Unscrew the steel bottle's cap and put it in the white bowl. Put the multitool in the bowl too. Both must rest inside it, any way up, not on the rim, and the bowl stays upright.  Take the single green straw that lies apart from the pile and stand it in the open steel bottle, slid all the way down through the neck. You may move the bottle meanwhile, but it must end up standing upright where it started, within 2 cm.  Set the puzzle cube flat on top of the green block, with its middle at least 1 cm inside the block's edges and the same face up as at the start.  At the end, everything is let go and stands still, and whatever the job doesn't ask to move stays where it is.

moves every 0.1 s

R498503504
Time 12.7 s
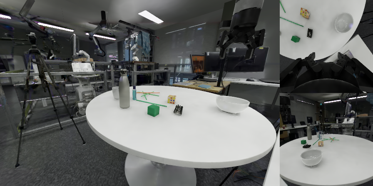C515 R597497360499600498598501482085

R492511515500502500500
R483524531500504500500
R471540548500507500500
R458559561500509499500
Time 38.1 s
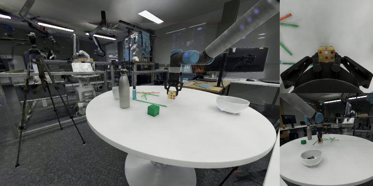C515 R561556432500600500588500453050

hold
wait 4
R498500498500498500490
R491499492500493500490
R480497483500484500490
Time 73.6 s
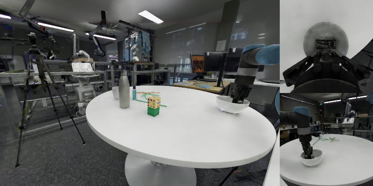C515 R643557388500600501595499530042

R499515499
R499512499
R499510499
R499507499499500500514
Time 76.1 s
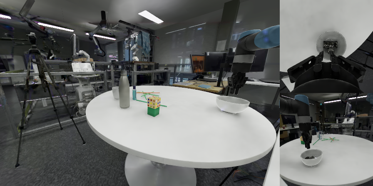C515 R635540390500600500595500530024

R495492501
R497496501
R499497500
hold
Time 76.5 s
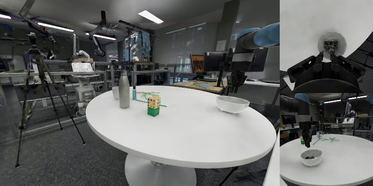C515 R634539390500600499595500530024

hold
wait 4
R497502503501499501500
R489505512503497501500
R476511525506493503500
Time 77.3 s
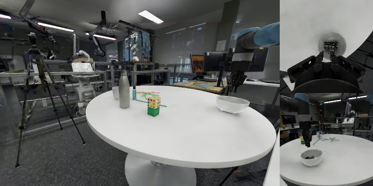C515 R633538391500600501595500531024

R458517539510489505500
R439523552513484507500
R418529560516480509500
R398533563519476511500
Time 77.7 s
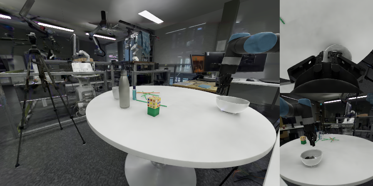C515 R621543402494599511591501542024

R380537560520473513500
R402530544516479511500
R393532535516477512500
R385533524516476513500
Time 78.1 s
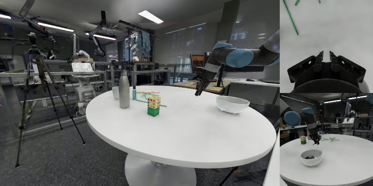C515 R595551415482596523581501559024

R373536515516473515500
R398529508513478512500
R396529498512478512500
R400528489511479512500
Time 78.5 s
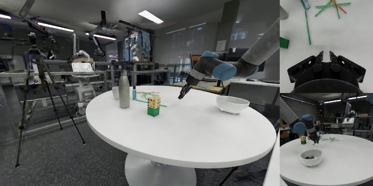C515 R569558418466590529568501574024

R403527483511479512500
R413525480510481511500
R433520481507485508500
R455514486505490506500
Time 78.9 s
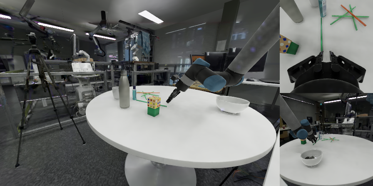C515 R548563415454583530555500583024

R474509491502494503500
R486506495501497502500
R493504497
R496503498
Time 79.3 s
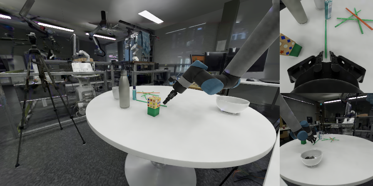C515 R544564413451582530552500585024

R498503499
R499503499
R499502499
hold
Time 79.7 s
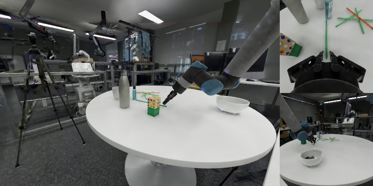C515 R543565413451582530552500585024

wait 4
R501501501
R500502501
R500502501
R500503501
R500503500
R500503500
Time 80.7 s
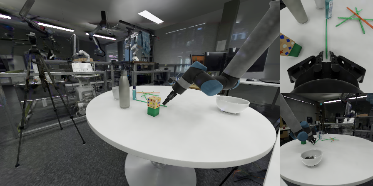C515 R543566413451582530552500585024

R499504500
R499504500
R499504500
R499503500
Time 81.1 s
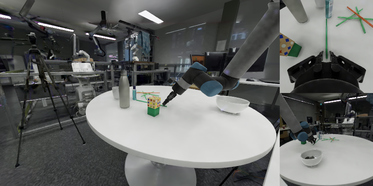C515 R543567413451582530552500585024

R500503501
R500504501
R500504501
R500505500
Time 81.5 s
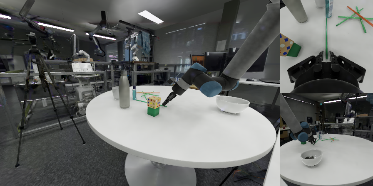C515 R542567413451582530552500585024

R500504500
R500504500
R500504500
R500504500
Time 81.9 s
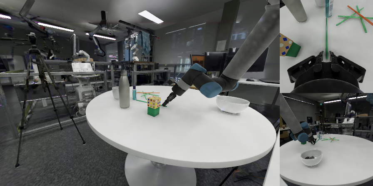C515 R542568413451582530552500585024

R500504500
R500504500
R501504500
R501504500
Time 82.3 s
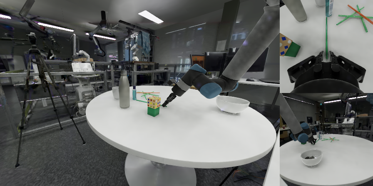C515 R542569413451582530552500585024

R501505500
R500500500
hold
R500499499
hold
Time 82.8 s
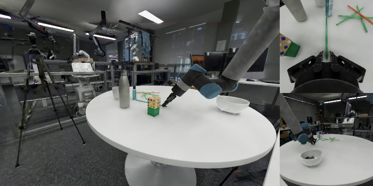C515 R542569413451582530552500585024

R501499499500500500476
R501499499500500500476
R501499499500500500476
R501499500
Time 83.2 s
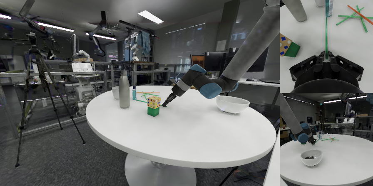C515 R542569413451582530552500585011

R500500499500500500486
R500500500500500500493
R500500500500500500493
R500500500500500500493
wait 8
R503486500
R506473501
R510454502495505501493
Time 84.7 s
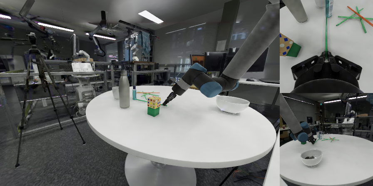C515 R543566413451582530552500585007

R514439503489510502493
R516429503484515502493
R518423504480519503493
R518419505478521503493
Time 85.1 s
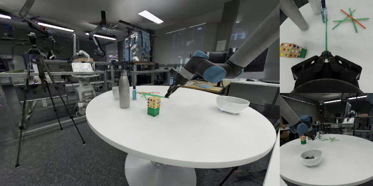C515 R546551413452584525561511579007

R519417505477522503493
R519416505476523503493
R519416505476523504493
R518416505476523504493
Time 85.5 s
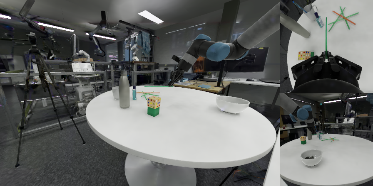C515 R550532414454587517573527563007

R518416505476523504493
R513417504476523504493
R509418504476523503493
R501423503476523503493
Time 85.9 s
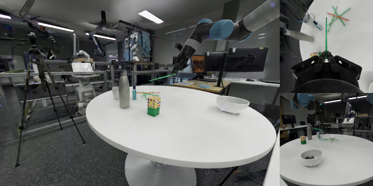C515 R553513415453588507582540541007

R494427502476523503493
R485434501476523503493
R479440500476523503493
R470447500476523503493
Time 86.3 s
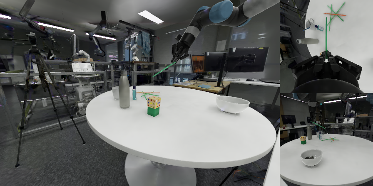C515 R551497415452588499586548516007

R463452499476523504493
R456456498476523504493
R451459497476523504493
R447461497476522503493
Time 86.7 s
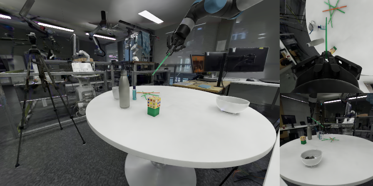C515 R541486414448585491585551489007

R445463497475522503493
R443463497475522503493
R443464497475522503493
R442464497475523503493
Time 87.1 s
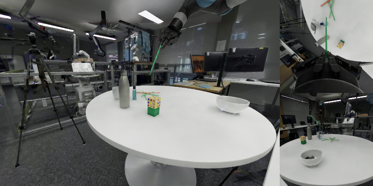C515 R528476413443581484579549464007

R442464497476523503493
R442464497476523503493
R442464497476522504493
R442464497475522504493
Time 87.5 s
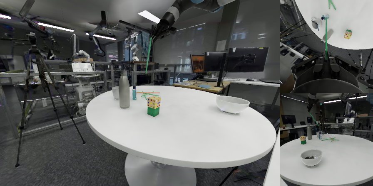C515 R514467412438576480569541440007

R442464497475522504493
R442464497475522504493
R442464497475522503493
R442464497475522503493
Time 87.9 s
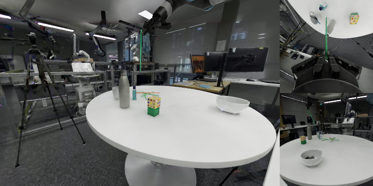C515 R501458411431569478555529421007

R442464497475522503493
R443464497476522503493
R443464497476522504493
R449468498479520503493
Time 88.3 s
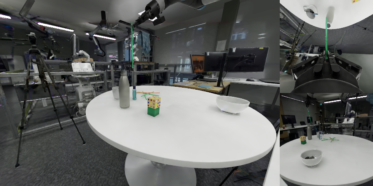C515 R487449411425563478538513408007

R455473498481517503493
R468481499487512502493
R479489500492507501493
R488495501495504501493
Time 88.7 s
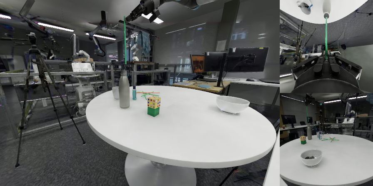C515 R479444410422558479527502404007

R493498501498502500493
R496500501
R497501501
R498501501
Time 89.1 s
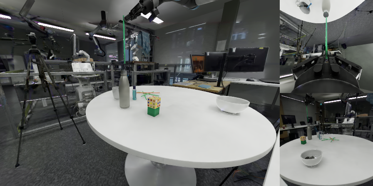C515 R478443410421558479526500403007

R499501501
R499501501
hold
hold
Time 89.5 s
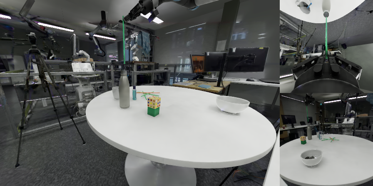C515 R478444410421558479526500403007

R500506501
R499512502
R498514502
R498519501
R499522501
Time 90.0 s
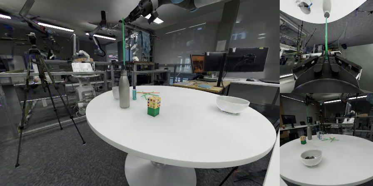C515 R477446411421558480526501403007

R499521500
R500522500
R500522499
R501520499
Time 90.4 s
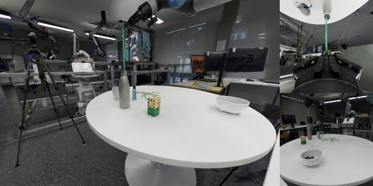C515 R477452412421558479526501403007

R501520498
R501520498
R501518498
R502518498
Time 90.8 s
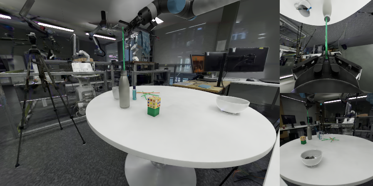C515 R477457412421558479526500403007

R502519497
R502517497
R502518497
R502519497
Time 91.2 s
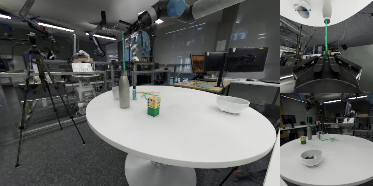C515 R477462412421558479526500403007

R502516498
R502517498
R502518498
R502517498
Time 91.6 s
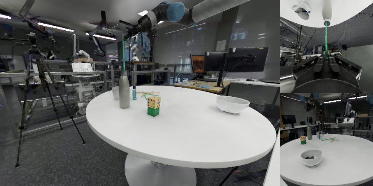C515 R477466412421558479526500403007

R502518498
R501520498
R501518498
R501520498
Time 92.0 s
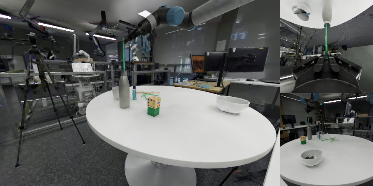C515 R477471411421558480526501403007

R501522498
R501520498
R501522499
R501523499
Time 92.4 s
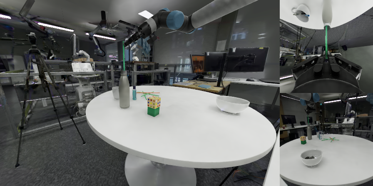C515 R477475411421558480526501403007

R501522499
R501523499
R501524499
R501522499
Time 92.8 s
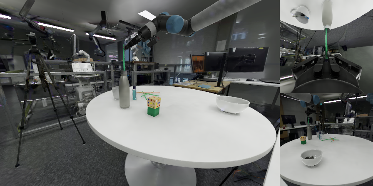C515 R477480411421558480526501403007

R501524499
R501525499
R501522499
R501523499
